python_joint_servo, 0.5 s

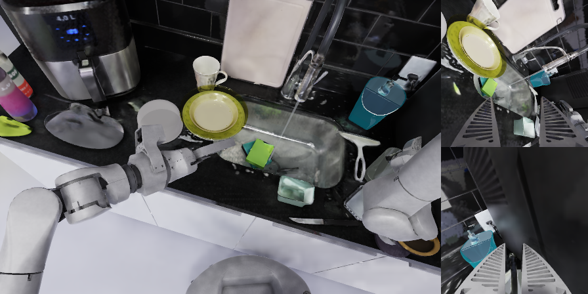R joints 73 14 -165 -127 -49 64 64, 489 -406 175, 66 -69 -30, -75 -57 -34, 31. L joints 54 59 -10 -106 -127 59 13, 510 153 154, 49 -76 -43, -15 -56 82, 93. Camera 173 218 734, 51 -11 -86, -8 -99 8
right.servo_j([1.282, 0.249, -2.887, -2.221, -0.849, 1.122, 1.112])
right.gripper.move(0.031)
left.servo_j([0.951, 1.025, -0.173, -1.858, -2.213, 1.034, 0.229])
left.gripper.move(0.093)

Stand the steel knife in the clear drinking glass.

right.servo_j([1.463, 0.146, -2.677, -2.364, -0.804, 1.166, 1.031])
right.gripper.move(0.032)
left.servo_j([0.950, 1.025, -0.172, -1.856, -2.214, 1.036, 0.228])
left.gripper.move(0.094)
